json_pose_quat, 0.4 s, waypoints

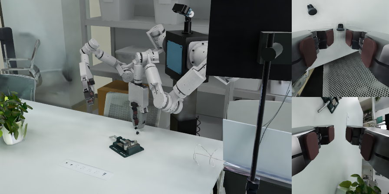R 606 -86 193, 10 86 -51, 40 43 81, 38. L 321 -2 18, 0 -1 -100, 28 -96 1, 39. Camera 903 1738 885, -32 -88 -34, -94 34 0
{"right": {"position": [0.606, -0.086, 0.193], "rotation": [0.058, -0.203, -0.844, -0.494], "gripper": 0.038}, "left": {"position": [0.321, -0.002, 0.018], "rotation": [0.003, 0.990, 0.144, 0.000], "gripper": 0.039}}

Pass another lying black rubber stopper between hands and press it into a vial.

{"left": {"position": [0.320, -0.002, 0.014], "rotation": [0.002, 0.990, 0.143, 0.000], "gripper": 0.038}}
